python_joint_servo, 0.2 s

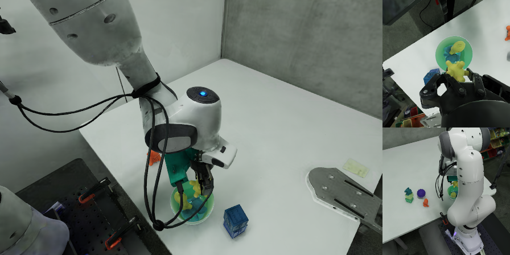R joints -4 21 -14 -143 13 162 0, 431 -163 153, -1 -1 -100, 48 87 -2, 57. Camera 179 -394 726, 50 53 -68, 72 -70 -2
arm.servo_j([-0.072, 0.360, -0.241, -2.499, 0.228, 2.833, -0.002])
arm.gripper.move(0.057)

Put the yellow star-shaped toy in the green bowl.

arm.servo_j([-0.083, 0.344, -0.234, -2.523, 0.251, 2.845, 0.005])
arm.gripper.move(0.018)
